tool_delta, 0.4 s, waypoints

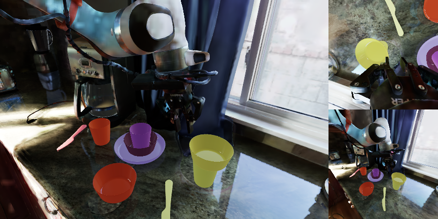R 60 308 475, 21 97 -11, -83 23 51, 35. Camera 481, 1 47 88, 100 -1 0

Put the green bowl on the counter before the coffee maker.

R492488513502502498499
